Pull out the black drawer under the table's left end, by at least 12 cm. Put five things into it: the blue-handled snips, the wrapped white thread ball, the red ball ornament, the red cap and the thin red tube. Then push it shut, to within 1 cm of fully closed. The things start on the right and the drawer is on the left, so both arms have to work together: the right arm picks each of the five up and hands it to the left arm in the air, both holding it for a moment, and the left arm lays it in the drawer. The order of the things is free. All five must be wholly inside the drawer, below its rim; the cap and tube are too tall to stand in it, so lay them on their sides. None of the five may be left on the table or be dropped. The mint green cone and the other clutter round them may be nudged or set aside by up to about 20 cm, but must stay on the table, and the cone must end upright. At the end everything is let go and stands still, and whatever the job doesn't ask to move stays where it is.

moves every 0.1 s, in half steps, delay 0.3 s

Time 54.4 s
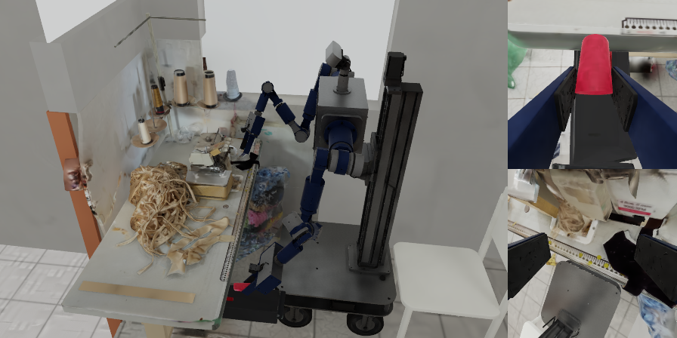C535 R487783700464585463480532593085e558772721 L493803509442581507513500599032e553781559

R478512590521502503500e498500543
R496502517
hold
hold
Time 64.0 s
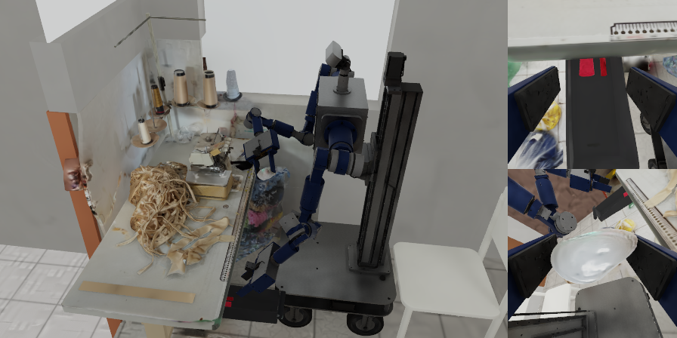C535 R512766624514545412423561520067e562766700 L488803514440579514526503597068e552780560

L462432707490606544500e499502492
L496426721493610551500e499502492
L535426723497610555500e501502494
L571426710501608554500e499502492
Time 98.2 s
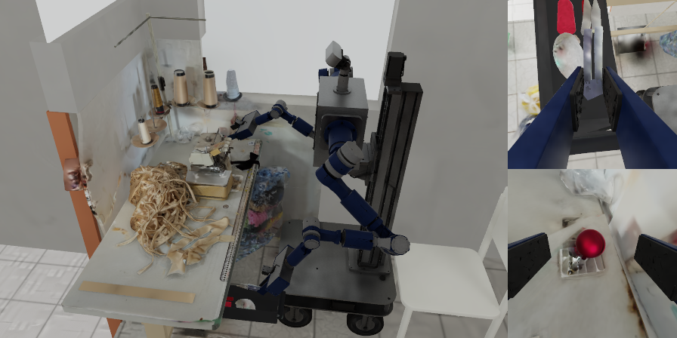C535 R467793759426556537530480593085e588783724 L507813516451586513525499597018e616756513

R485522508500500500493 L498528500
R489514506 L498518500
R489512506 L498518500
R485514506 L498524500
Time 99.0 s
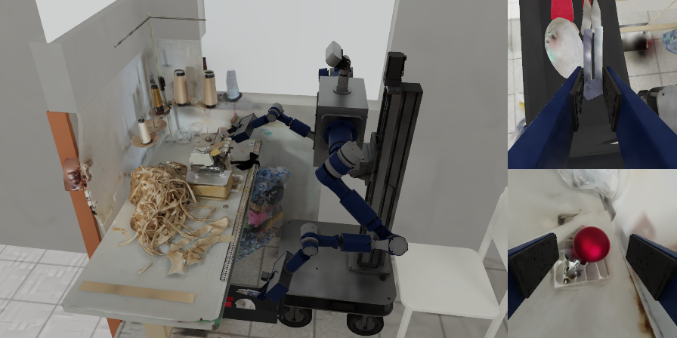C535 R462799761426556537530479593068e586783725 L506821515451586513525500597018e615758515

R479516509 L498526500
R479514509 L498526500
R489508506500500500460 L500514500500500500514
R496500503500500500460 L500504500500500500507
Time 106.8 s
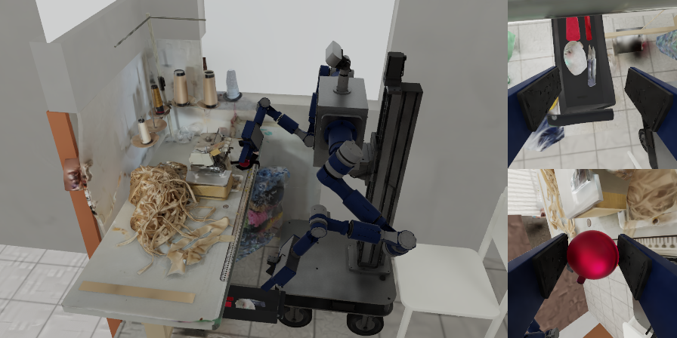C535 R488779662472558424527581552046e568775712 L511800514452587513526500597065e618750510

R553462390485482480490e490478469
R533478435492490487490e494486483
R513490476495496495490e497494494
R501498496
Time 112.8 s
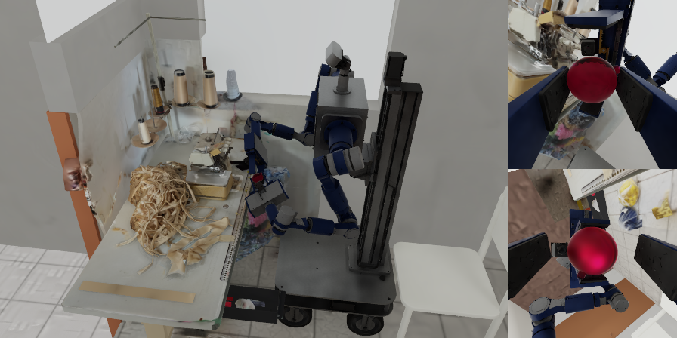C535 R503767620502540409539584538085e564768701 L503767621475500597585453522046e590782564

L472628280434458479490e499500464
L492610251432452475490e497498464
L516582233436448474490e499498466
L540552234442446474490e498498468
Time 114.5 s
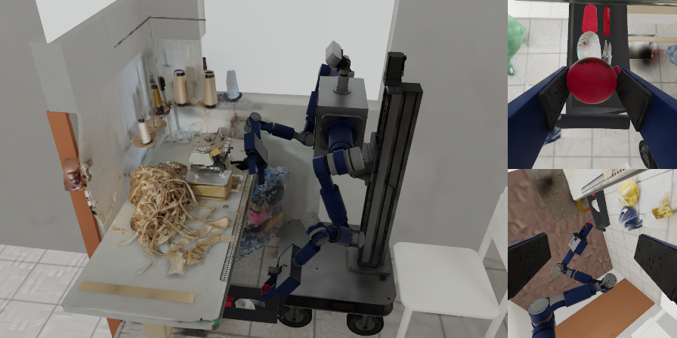C535 R503767620502540409539584538085e564768701 L511808508447585506513501599046e590781549

L498560502
L500550502
L500550500
L500530500500500500514
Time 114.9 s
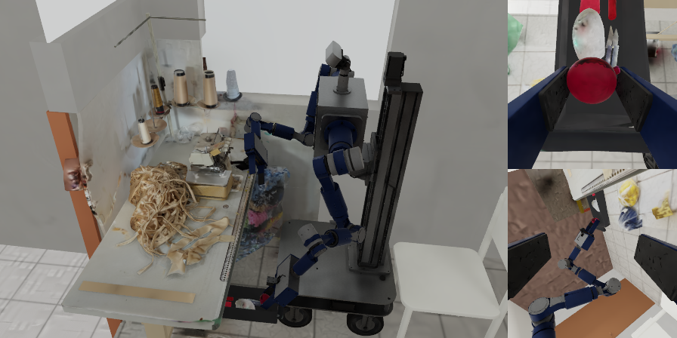C535 R503767620502540409539584538085e564768701 L510820508448585507513500599046e591781555

L500508500500500500509
hold
hold
hold
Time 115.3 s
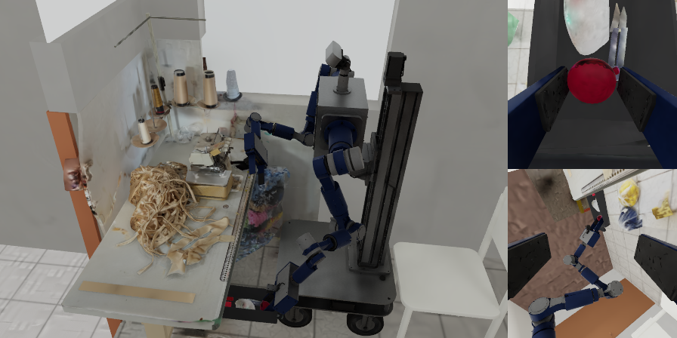C535 R503767620502540409539584538085e564768701 L510828508448585507513500599058e592781558

hold
hold
L510480499
L520462497
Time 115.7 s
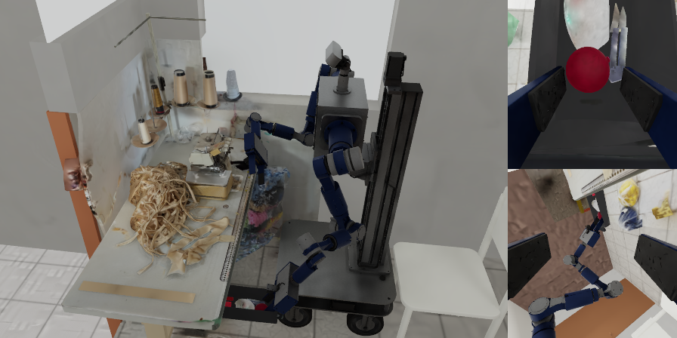C535 R503767620502540409539584538085e564768701 L510828508448585507513500599055e592781558

L522440495
L516424498
L508434499500500500505
L502448500500500500505
L500474500
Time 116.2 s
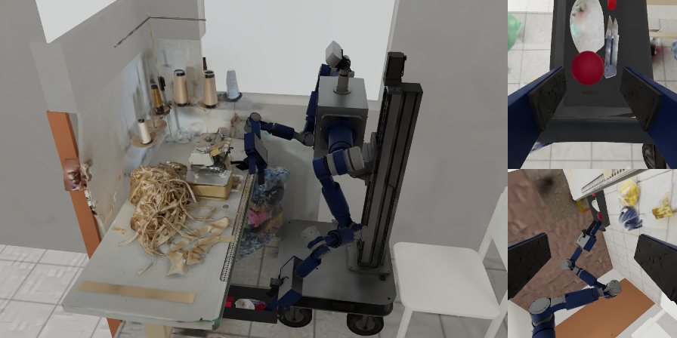C535 R503767620502540409539584538085e564768701 L513819508448585507513500599055e594780555

L498492498
hold
hold
hold
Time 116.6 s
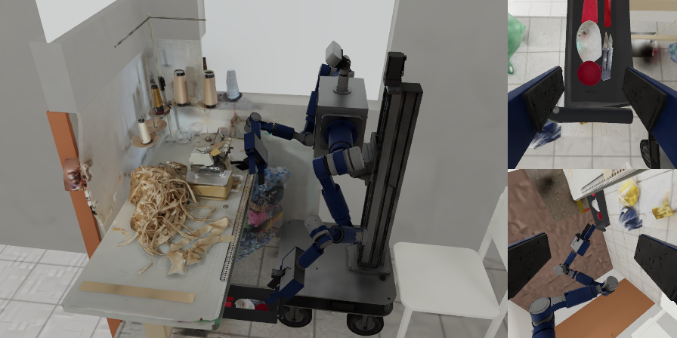C535 R503767620502540409539584538085e564768701 L514810508448585506513501599060e594780550

L526502496501500504500
L553506493
L568510493501500504500
L567510491501500506500
L569512490503500506500
L553534493503500506500
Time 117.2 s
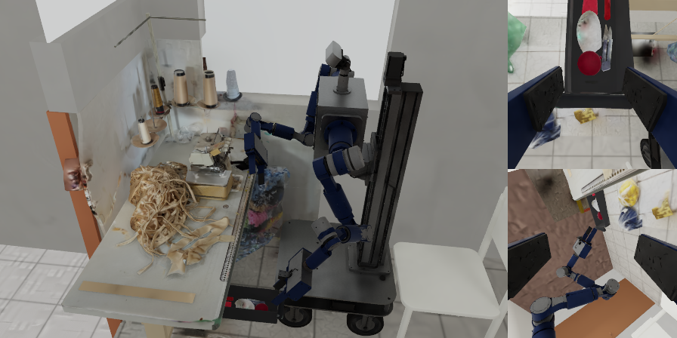C535 R503767620502540409539584538085e564768701 L521810507446584507513501599060e598779553

L538554495
L516560500
L498558502
L480536505
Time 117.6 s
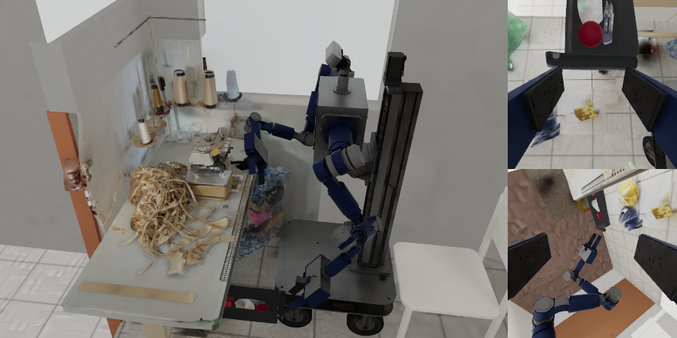C535 R503767620502540409539584538085e564768701 L533816505442581508514500599060e607775559

L469514506
L458502506
L454500506
L443500508
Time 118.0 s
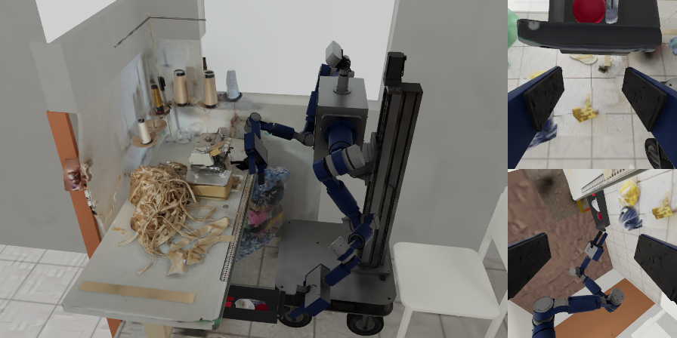C535 R503767620502540409539584538085e564768701 L532826505443581508514500599060e605776563

L433500509
L448498505
L448498507
L437500509
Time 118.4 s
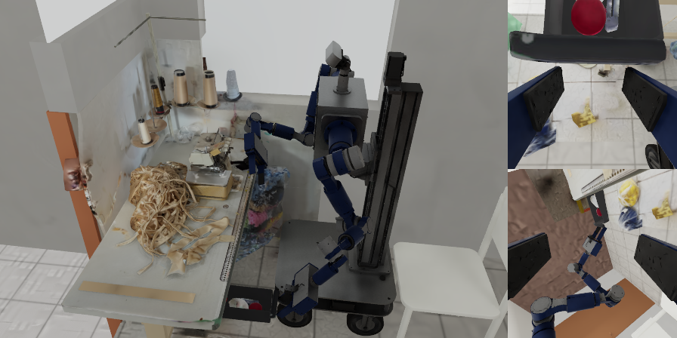C535 R503767620502540409539584538085e564768701 L522826507443582508513500599060e598778562

L445498508
L445498508
L435498509
L446498505
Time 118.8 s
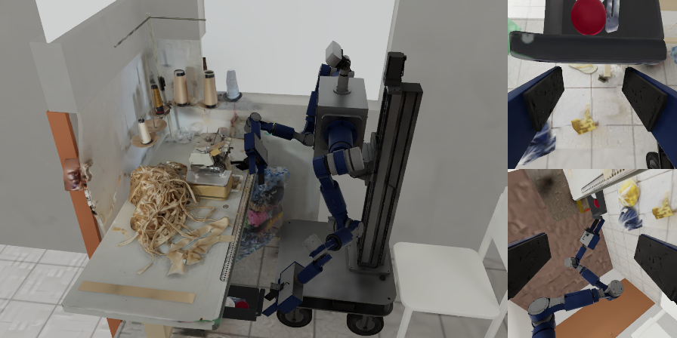C535 R503767620502540409539584538085e564768701 L509826509443581508514500599060e589781561

L446498505
L435498509
L447498507
L456498506
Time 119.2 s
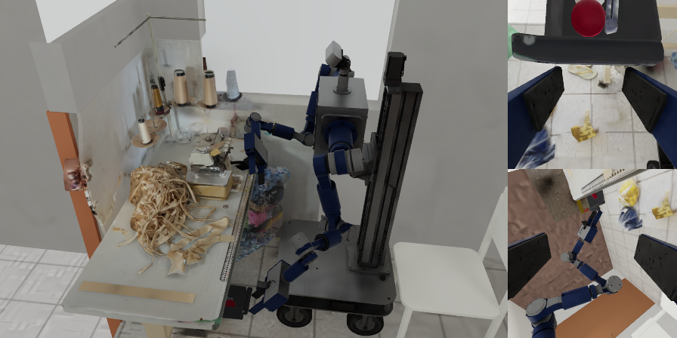C535 R503767620502540409539584538085e564768701 L498826510443581508514500599060e582782560

L456498506
L460498505
L466498505
L482500500
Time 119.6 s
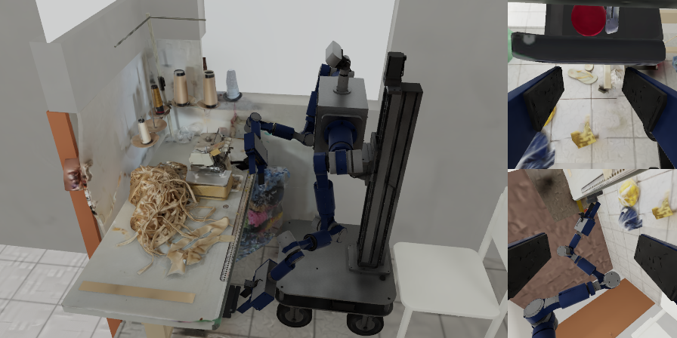C535 R503767620502540409539584538085e564768701 L488826512443581508514500599060e575783559

L494500499
L518496498
L538490495
L546470494500500500526
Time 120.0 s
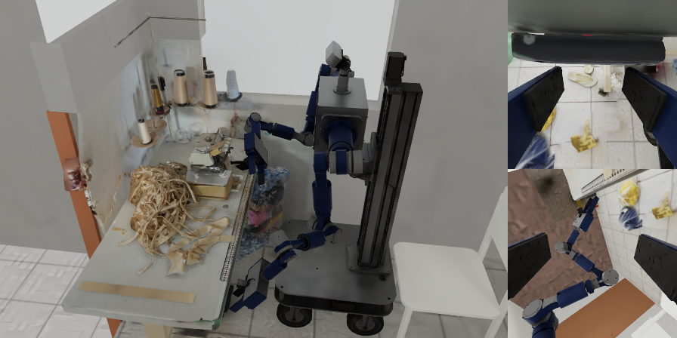C535 R503767620502540409539584538085e564768701 L483826512442581508514500599060e571783559

L548452493500500500526
L534452495500500500508
L520458497
L508476499
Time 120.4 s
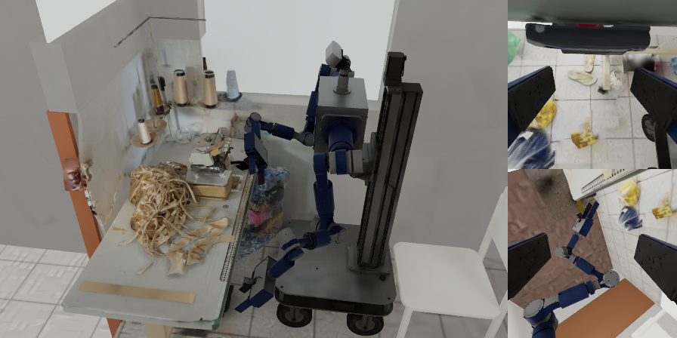C535 R503767620502540409539584538085e564768701 L489821512442581508514500599082e574783558

L502494500
hold
hold
hold
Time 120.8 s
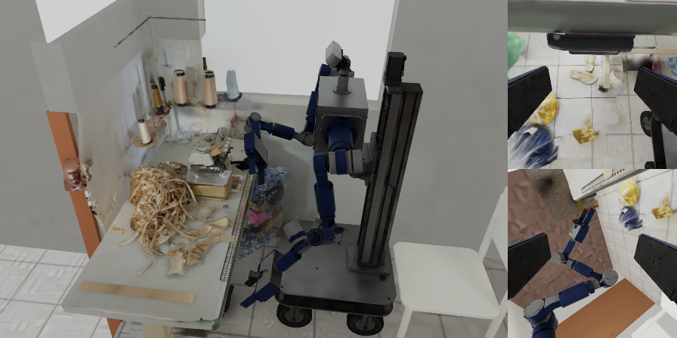C535 R503767620502540409539584538085e564768701 L493814511442581508514500599086e576783556

hold
hold
hold
hold
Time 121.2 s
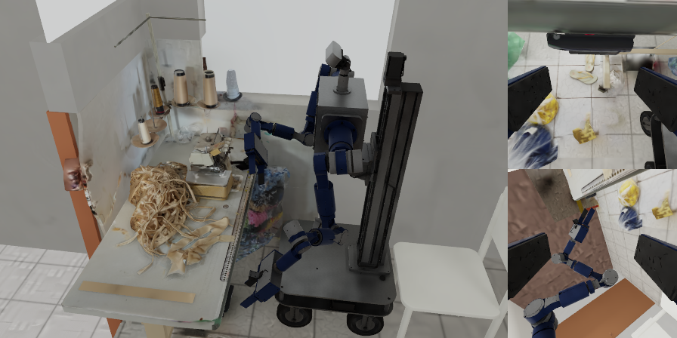C535 R503767620502540409539584538085e564768701 L493814511442581508514500599086e576783556

hold
hold
hold
hold
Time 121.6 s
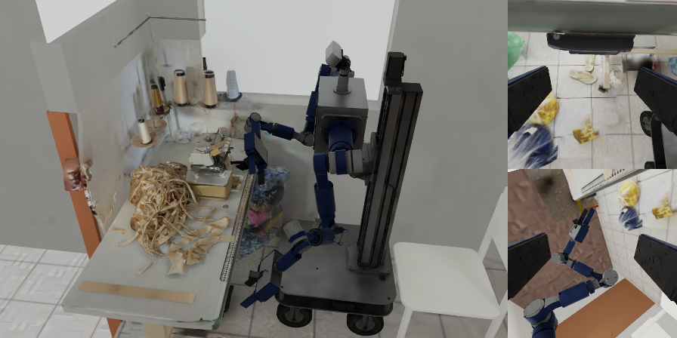C535 R503767620502540409539584538085e564768701 L493814511442581508514500599086e576783556

hold
hold
hold
hold
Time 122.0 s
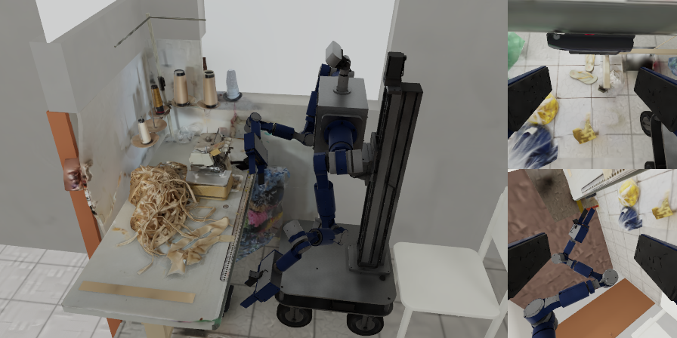C535 R503767620502540409539584538085e564768701 L493814511442581508514500599086e576783556

done
